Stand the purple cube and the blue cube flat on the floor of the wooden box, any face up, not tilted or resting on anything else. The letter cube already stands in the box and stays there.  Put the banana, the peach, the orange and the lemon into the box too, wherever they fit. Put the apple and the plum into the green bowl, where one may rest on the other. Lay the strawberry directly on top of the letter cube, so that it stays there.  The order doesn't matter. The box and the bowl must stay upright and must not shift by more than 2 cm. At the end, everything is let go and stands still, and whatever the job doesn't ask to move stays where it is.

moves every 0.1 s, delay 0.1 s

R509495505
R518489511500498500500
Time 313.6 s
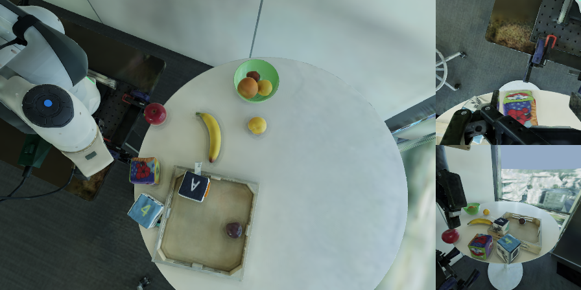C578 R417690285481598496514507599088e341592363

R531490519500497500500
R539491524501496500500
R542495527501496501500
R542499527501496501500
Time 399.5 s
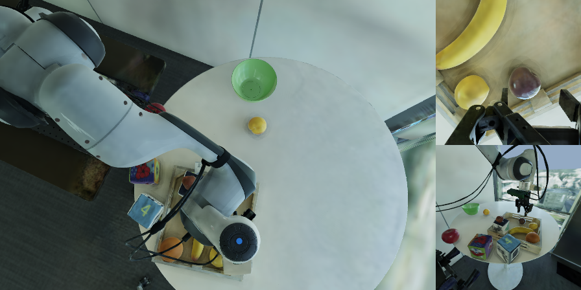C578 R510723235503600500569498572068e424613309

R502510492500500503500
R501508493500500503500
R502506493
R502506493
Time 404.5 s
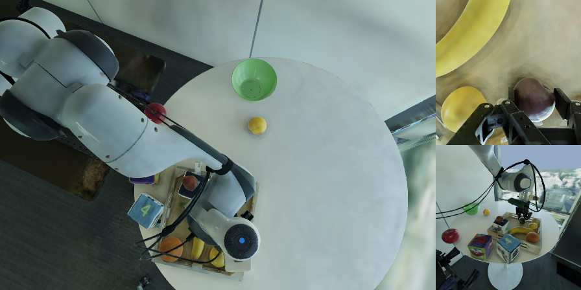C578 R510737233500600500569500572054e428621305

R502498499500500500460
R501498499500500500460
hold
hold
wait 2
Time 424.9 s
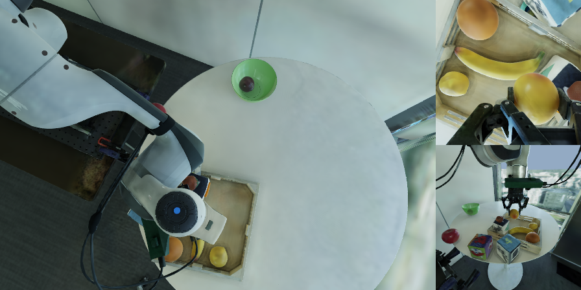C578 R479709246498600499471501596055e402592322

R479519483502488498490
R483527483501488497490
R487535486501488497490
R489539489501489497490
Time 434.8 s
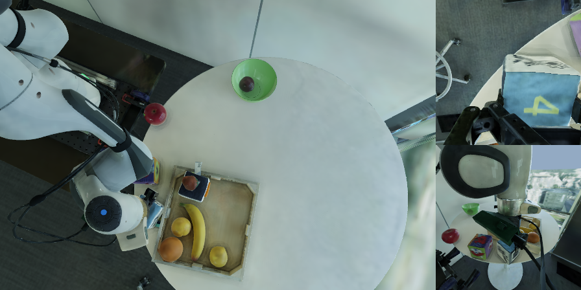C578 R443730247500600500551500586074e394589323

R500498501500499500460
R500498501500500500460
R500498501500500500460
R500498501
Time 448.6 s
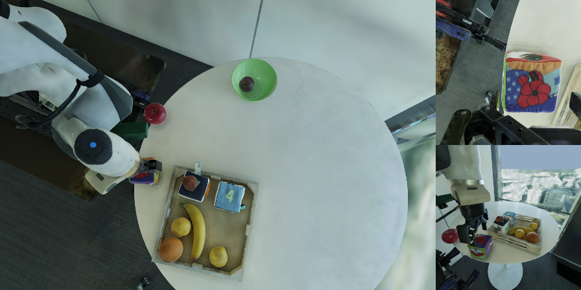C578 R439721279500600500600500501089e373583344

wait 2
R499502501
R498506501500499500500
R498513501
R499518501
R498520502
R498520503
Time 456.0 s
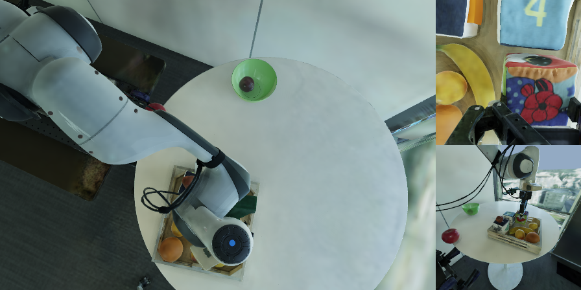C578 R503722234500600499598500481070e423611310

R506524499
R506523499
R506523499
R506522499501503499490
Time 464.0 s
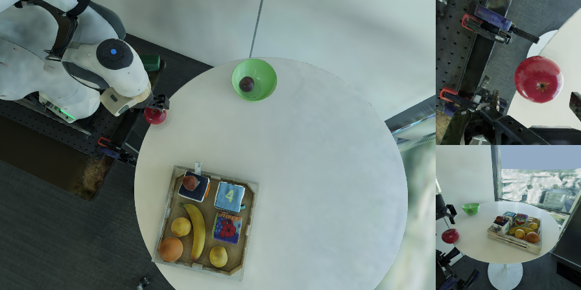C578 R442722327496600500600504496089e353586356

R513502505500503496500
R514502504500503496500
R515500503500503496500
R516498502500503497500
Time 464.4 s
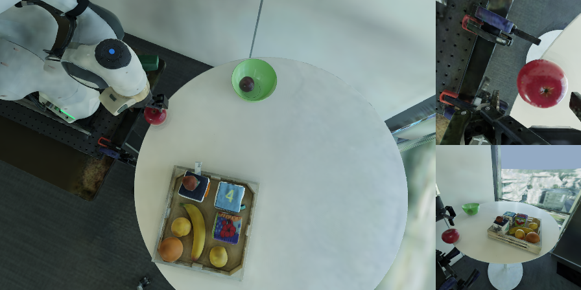C578 R441723328497600499600503496089e353586356

R516496502501503497500
R516496502501502497500
R517496502501502497500
R515496501
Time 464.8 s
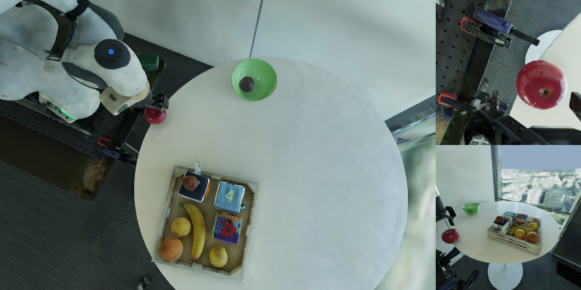C578 R442724328499600500600501495089e354586356

R511496500
R508497500
R504499500
hold
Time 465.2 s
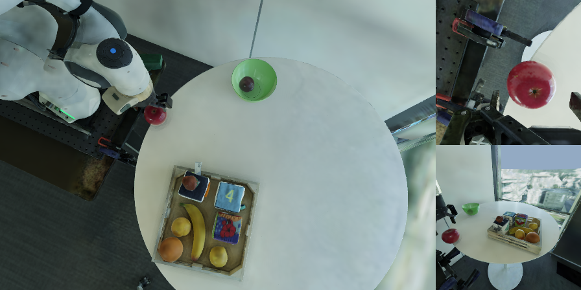C578 R445723329500600500600500494089e355586356

hold
hold
hold
hold
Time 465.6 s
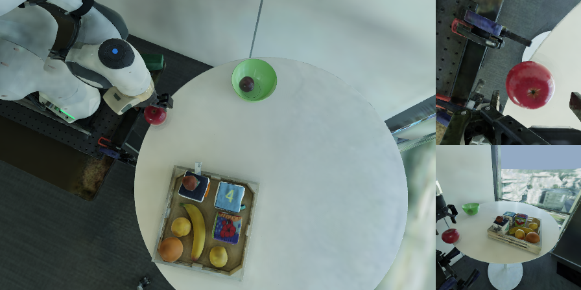C578 R446723329500600500600500494089e357585355

R499501497
R500503495
R500509495
R500514495
R499522495
R497526495
R496527496
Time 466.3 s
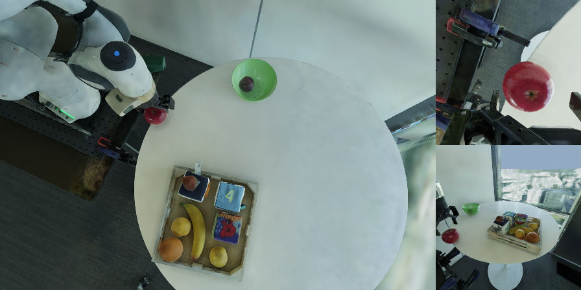C578 R447726328501600500600499494089e361585354

R496525496
R496520496
R496516496
R497514496
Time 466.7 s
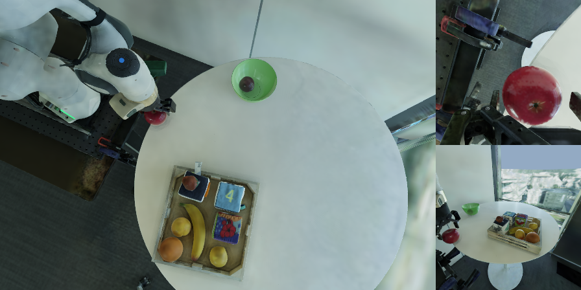C578 R446732328500600501600500494089e369583351

R497512496
R497509495
R497508496
R497507495
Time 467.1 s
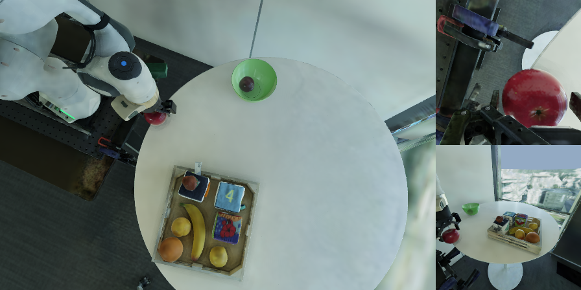C578 R446735328500600501600500494089e373583350

R497505495
R497503495
R497502495
R497501495
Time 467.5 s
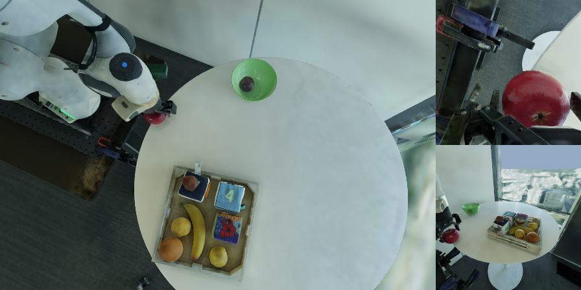C578 R446736328500600501600500494089e375583349

R497501496499500500460
R497500497499500500460
R498499498499499500460
R498498499499499500460
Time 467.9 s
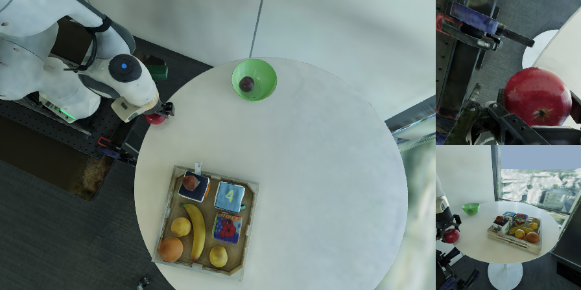C578 R446736327500600500600500493075e375583349

R497499500499499500460
R497499500500499500460
R497499500500499500460
R497499500
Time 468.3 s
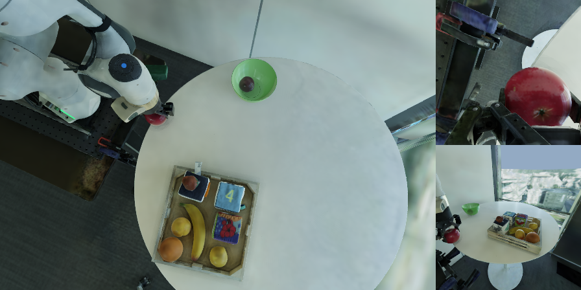C578 R446736327500600500600500493073e375583349

R497499500
R497499500
R497499500
R497499500
R498499499
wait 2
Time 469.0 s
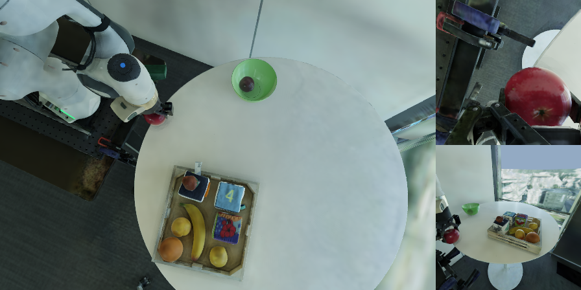C578 R445736327500600500600500494073e374583350

hold
hold
hold
R502499501
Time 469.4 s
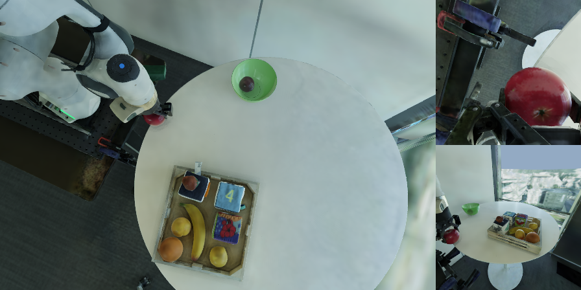C578 R445736327500600500600500494073e374583350

R502499501
R502499501
R502499501
R502499501
R502499501
R501499501
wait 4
R501490501
R502481501
R512471503500497500490
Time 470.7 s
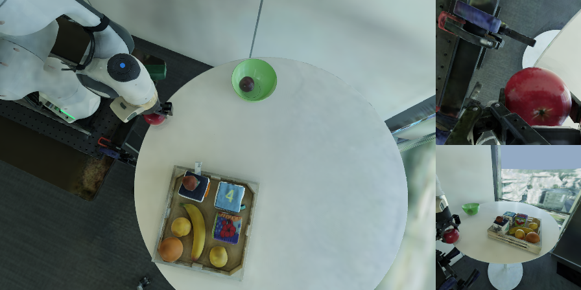C578 R445735327500600500600500494073e373583350

R521465505499493499490
R531466508499489499490
R537471510499487499490
R539477511500486500490
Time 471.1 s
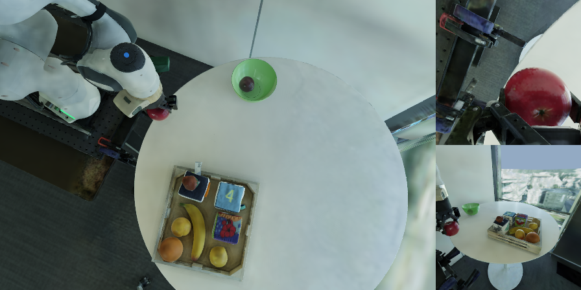C578 R452726329500600500600500501073e366584352

R542483511500484501490
R545488512500482502490
R547492512500482502490
R549496513500481502490
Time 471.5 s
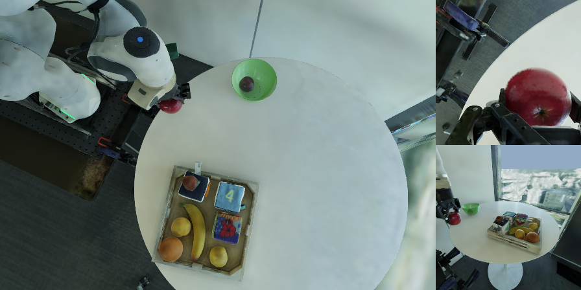C578 R463717332502600500599498517073e368584351

R550498513500480503490
R548500513500481503490
R549501514500480503490
R550502514500480502490
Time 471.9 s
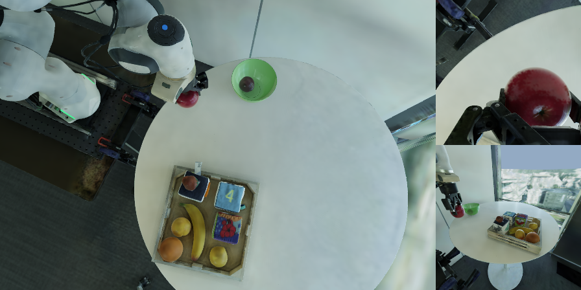C578 R476713335502600499594498535073e376583349

R547503513500481502490
R548503514501480502490
R549503514501479503490
R548503514500480503490
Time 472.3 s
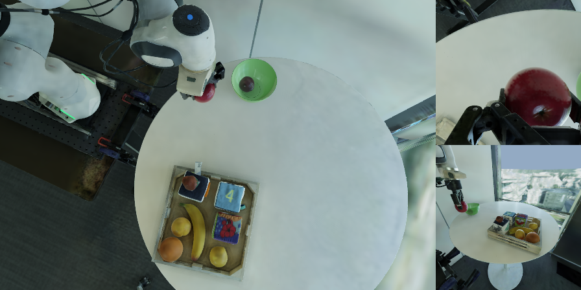C578 R489710338502600499585499552073e386584348

R550504514500481502490
R551505515501480502490
R550507516501481502490
R551509516501481502490
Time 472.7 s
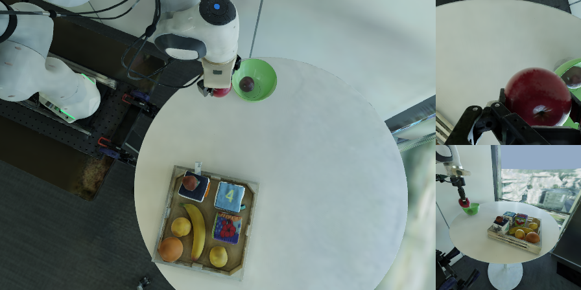C578 R502707341502600499574499568073e395586347

R553511516501481502490
R554512517501481502490
R555517517501482502490
R555522517501483502490
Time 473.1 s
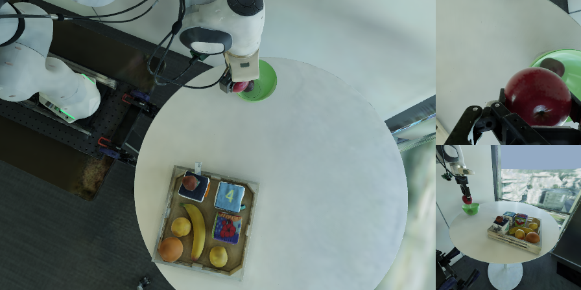C578 R515705345502600499560500580073e405590346

R554526517501484502490
R548533516501485502490
R543538514501487502490
R533544512502490502490
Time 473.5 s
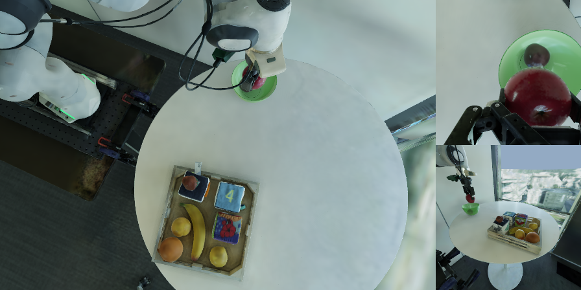C578 R528708348502600498547501588073e416595345

R525546510502493502490
R518541508502495502490
R514538508502497501490
R511534508
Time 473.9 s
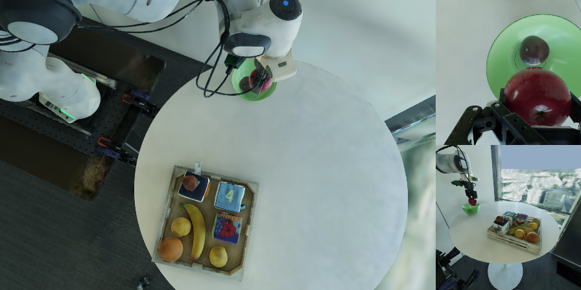C578 R533716349499600499541502591073e425601344

R510530508
R509528507
R508526507
R507524506
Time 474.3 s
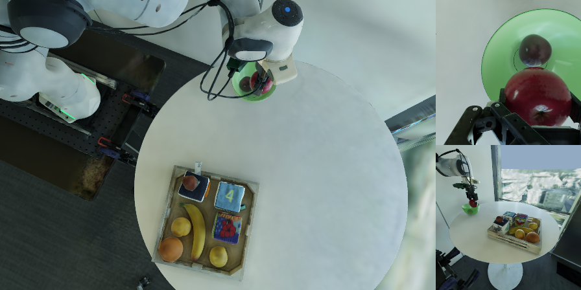C578 R534721349498600499541502591073e427603344

R507524506
R507525506
R506524506
R506524506
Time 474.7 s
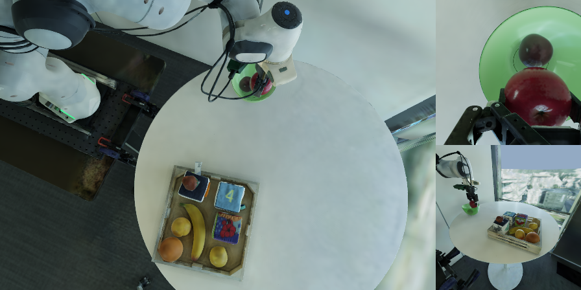C578 R534723349498600499541502591073e428604344

R506523506
R506521506
R506520506
R506518506
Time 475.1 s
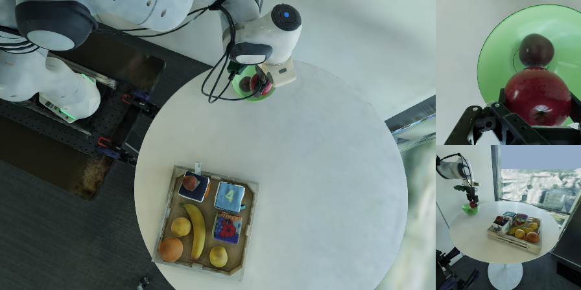C578 R534725350498600499540502591073e429605343

R506517506
R506517506501499498514
R506517506501499498509
R504516505501499499509
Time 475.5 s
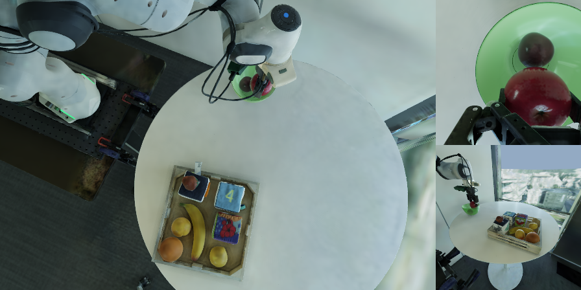C578 R535726350499600499540501592076e430605343

R502512504
R501506502
hold
R501497500
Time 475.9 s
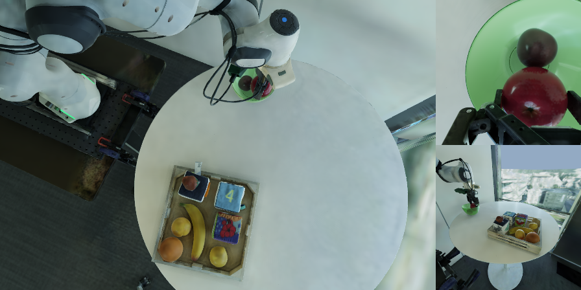C578 R536730351500600500539500592081e431607343

R500497500
R499498500
R498499499
R498499499
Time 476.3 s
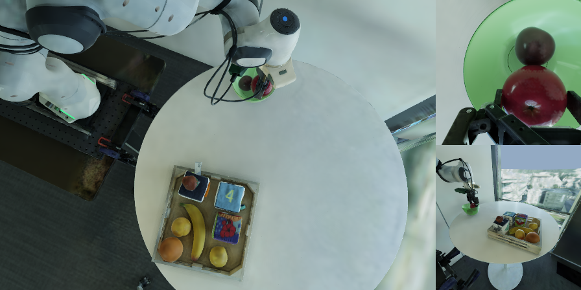C578 R537729351500600500539500592081e432607343

R498499499
R498499499
R498499499
R498499499
R497499500
R497499500
R497499500
R497499500
R497499500
R497499500
R498499500
R498499500
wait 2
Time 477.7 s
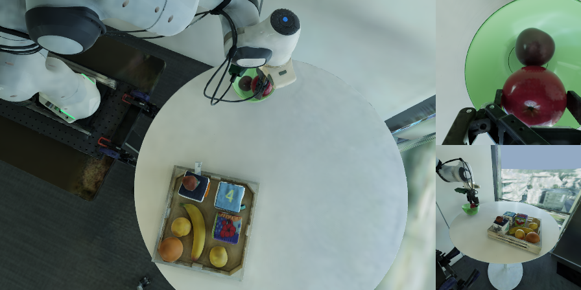C578 R536729351500600500540500592081e431607343

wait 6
R501489500
R501478500
R501468500
R501461500
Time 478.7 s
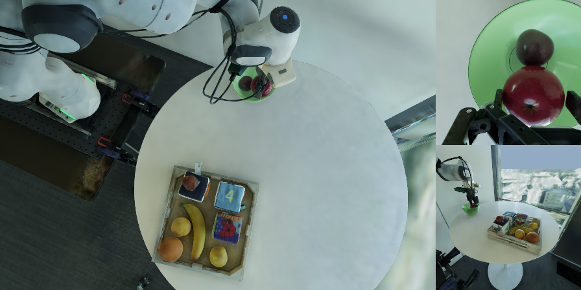C578 R536726351500600500539500592081e430606343

R501470501
R502482502
R502494502
R503502503
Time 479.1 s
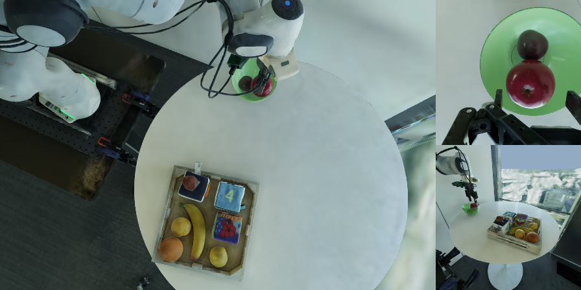C578 R535717350500600498539502592081e426602344

R503504503
R503504503
R504503502
R504502502
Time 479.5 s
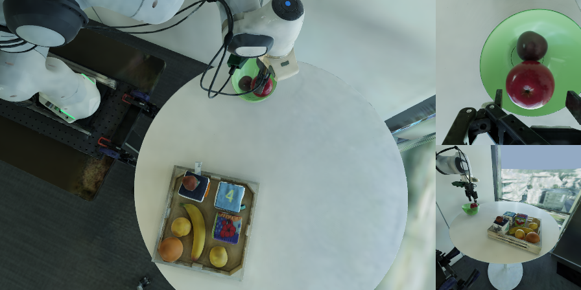C578 R535717351500600499539501592081e426602344

R505501501
R504500501
R503500501
R502499500
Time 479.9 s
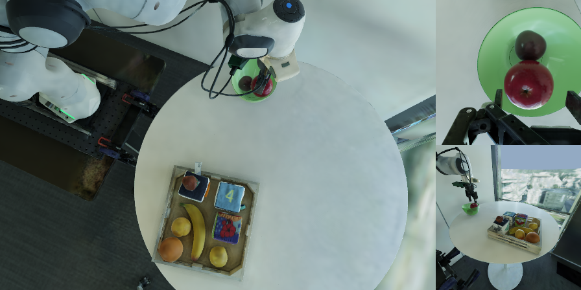C578 R536718351500600500539500592081e427603344

hold
hold
hold
hold
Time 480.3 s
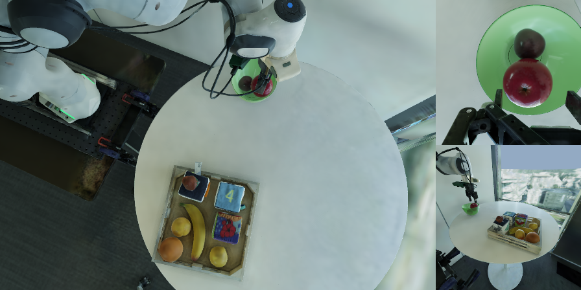C578 R536718351500600500540500592081e427603344

hold
hold
hold
hold
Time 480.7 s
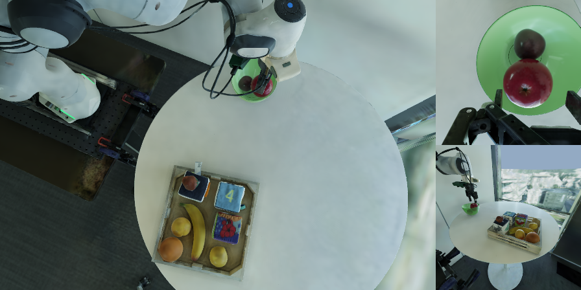C578 R536718351500600500540500592081e427603344

hold
hold
hold
hold
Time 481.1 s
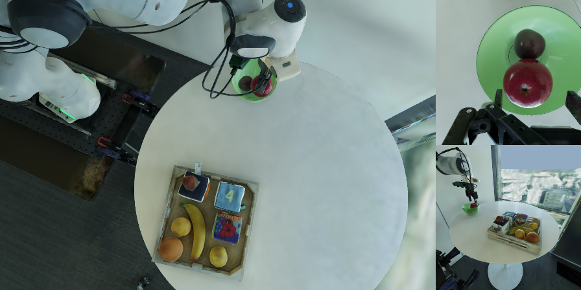C578 R536718351500600500540500592081e427603344

hold
hold
hold
hold
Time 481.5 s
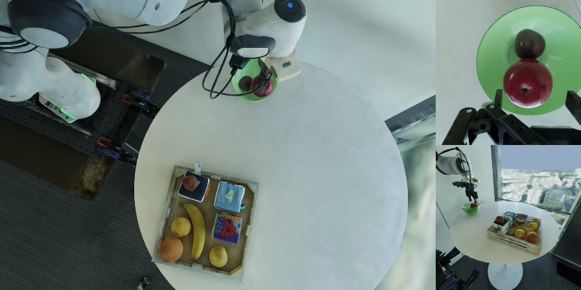C578 R536718351500600500540500592081e427603344

done
